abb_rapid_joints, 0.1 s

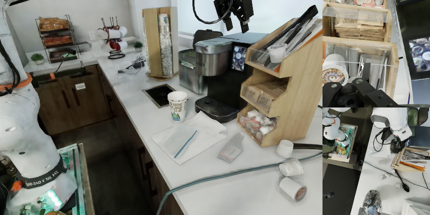R joints -1 5 -7 -92 0 121 0, 685 -94 389, 40 -6 -92, 14 99 0, 72. Camera 195 -554 480, 34 80 -50, 90 -44 -9
MoveAbsJ [-0.8,4.8,-7.1,-91.6,0.4,120.6,0.3], vmax, fine, tool0;
g_MoveTo 72.4;

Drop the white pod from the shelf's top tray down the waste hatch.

MoveAbsJ [-2.8,10.5,-8.6,-83.9,1.6,117.4,-0.1], vmax, fine, tool0;
g_MoveTo 72.0;
